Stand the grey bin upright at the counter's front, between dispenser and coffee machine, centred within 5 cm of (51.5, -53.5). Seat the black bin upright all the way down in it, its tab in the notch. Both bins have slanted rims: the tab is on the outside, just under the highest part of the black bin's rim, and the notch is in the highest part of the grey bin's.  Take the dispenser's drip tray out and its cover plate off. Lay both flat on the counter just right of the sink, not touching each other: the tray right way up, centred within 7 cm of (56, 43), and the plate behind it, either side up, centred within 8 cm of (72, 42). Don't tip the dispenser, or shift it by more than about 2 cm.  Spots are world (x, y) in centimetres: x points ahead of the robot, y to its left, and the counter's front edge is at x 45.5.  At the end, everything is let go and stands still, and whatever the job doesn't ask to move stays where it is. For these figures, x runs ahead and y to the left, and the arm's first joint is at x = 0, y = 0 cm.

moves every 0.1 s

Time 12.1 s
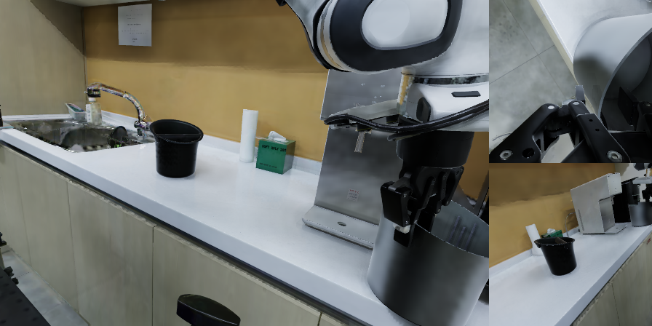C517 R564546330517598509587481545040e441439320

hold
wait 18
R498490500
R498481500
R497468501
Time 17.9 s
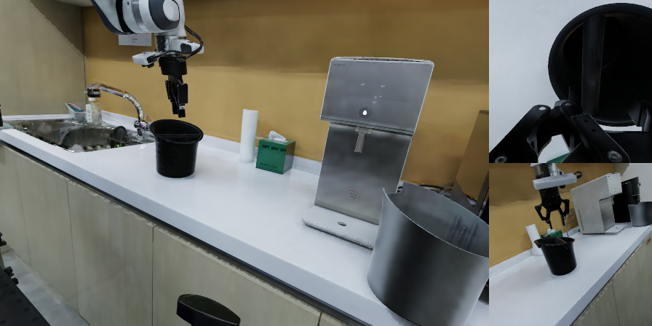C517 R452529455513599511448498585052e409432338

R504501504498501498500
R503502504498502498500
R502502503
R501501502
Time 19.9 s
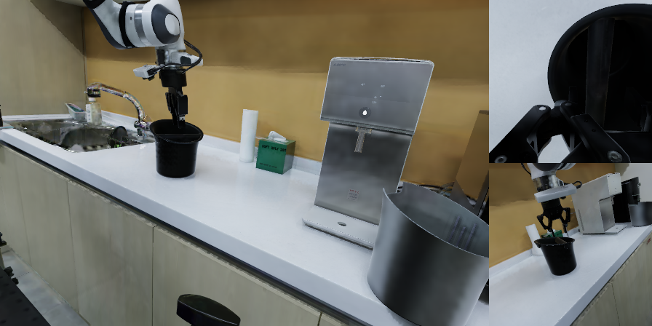C517 R452537455514599507448502585052e410434342

R503537505502496500500
R503533505503496499500
R504527505503497499500
R504523504503497499500
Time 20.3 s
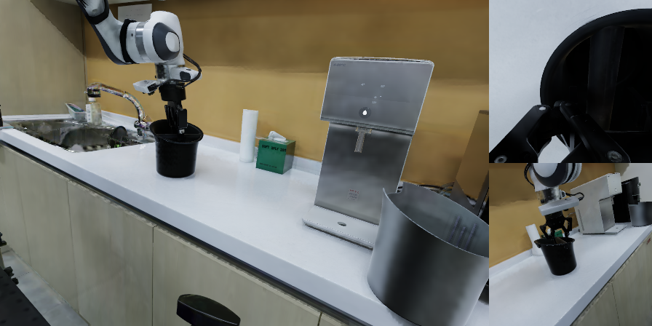C517 R451548455514599507446502584052e412436345

R504515503503498499460
R505510503503498499460
R505505503503499499460
R505504503503499499460
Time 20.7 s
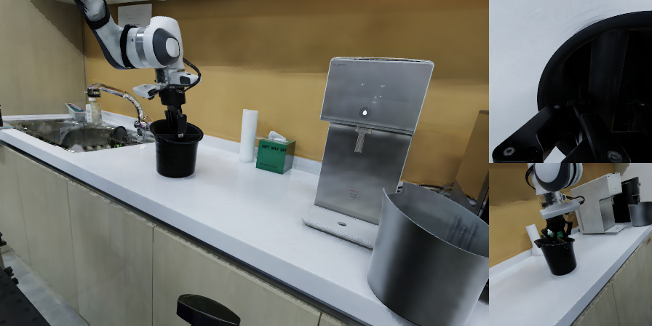C517 R451550455514599507446502584032e412437346

R504503503503499500469
R504503503503499500473
R504503502502499500473
R502503501501499500473
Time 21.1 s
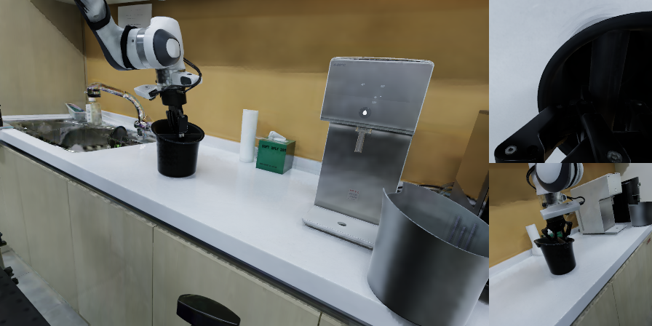C517 R452550456515598509446500584028e412437346

R501504500
R500504499
R500504499
R499504499
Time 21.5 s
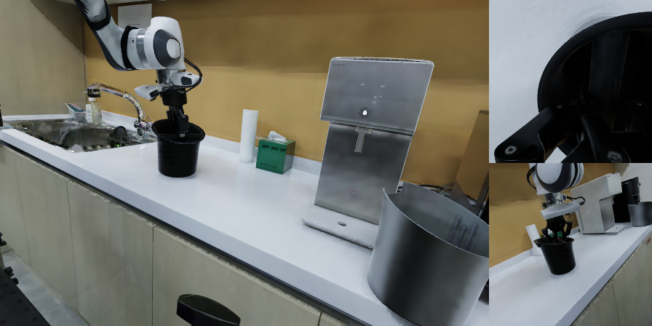C517 R453550456515598510445500584028e412437346

R499504499
R499504499
R499493499
R499483499
R499476499
R499469498
R498469499
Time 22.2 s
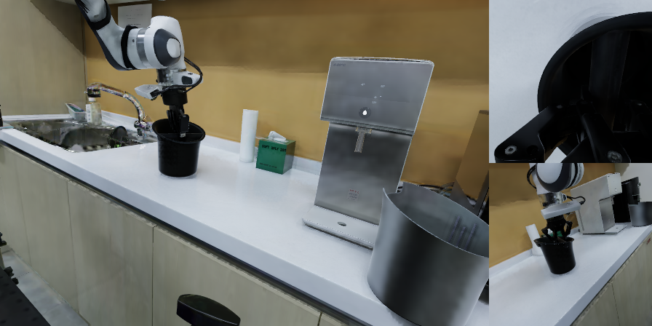C517 R453549456515598510445500583028e412437346

R497470499
R497474498
R496478498
R496480498
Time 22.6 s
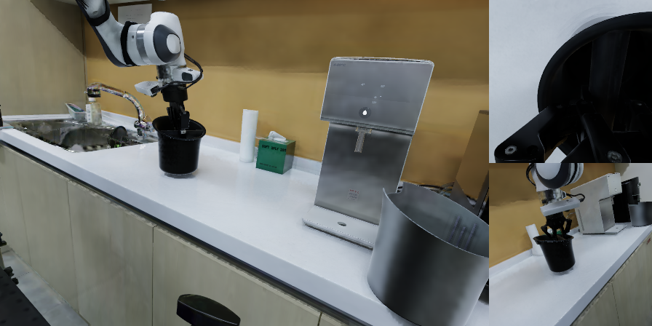C517 R453547456516598510445500583028e412436345

R496480498
R496482499
R497487499
R497494499
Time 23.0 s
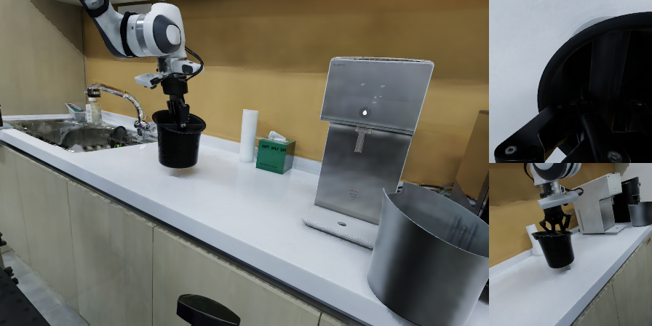C517 R453542456515598510445500584028e411435343

R498501500
R499504500
R500504501
R500504501
R500504501
R500504501
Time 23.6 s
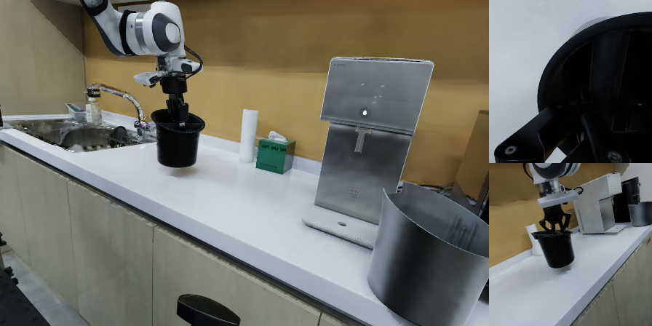C517 R452542456514599509445501584028e411435343

R501503501
R501502501
R501501502
R501500502
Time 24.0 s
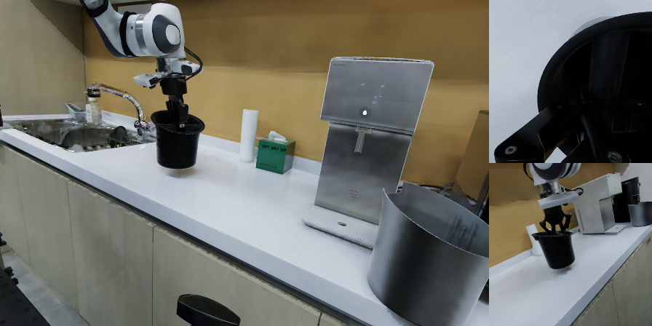C517 R452543455514599508445501584028e411435343

R501499502
R501499502
R508497495
R515494487
R529488470
R540482455
R547475438
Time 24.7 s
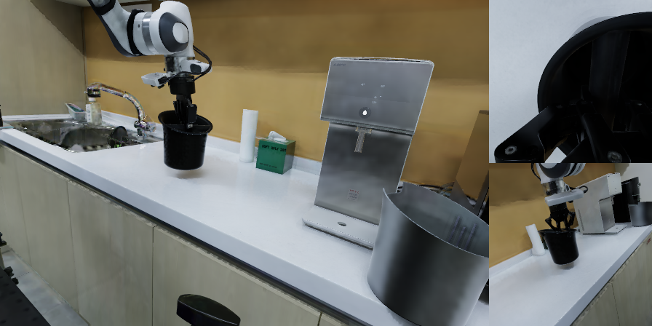C517 R461541450514599508446501584028e412434340

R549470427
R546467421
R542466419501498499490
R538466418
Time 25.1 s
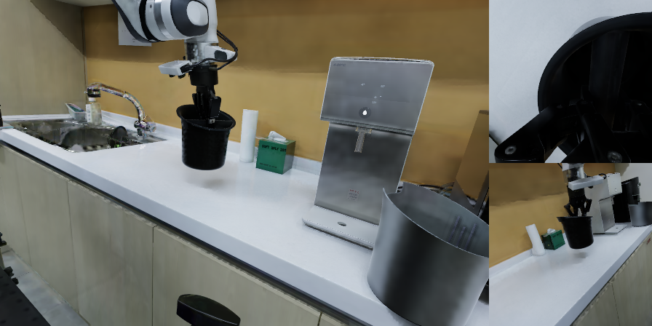C517 R479532431515598509445500584025e411429328

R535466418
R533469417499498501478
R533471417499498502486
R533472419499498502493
